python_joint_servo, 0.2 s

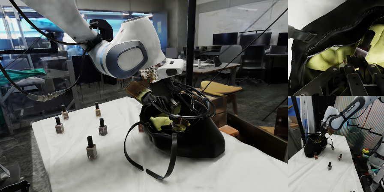R joints -3 23 -3 -115 0 160 4, 695 -65 129, 37 -6 -93, 17 99 0, 17. Camera 317 -473 397, 51 80 -32, 83 -55 -4
arm.servo_j([-0.046, 0.399, -0.044, -2.007, -0.004, 2.795, 0.073])
arm.gripper.move(0.017)

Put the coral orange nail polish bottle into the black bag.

arm.servo_j([-0.054, 0.447, -0.041, -1.954, 0.000, 2.793, 0.064])
arm.gripper.move(0.000)
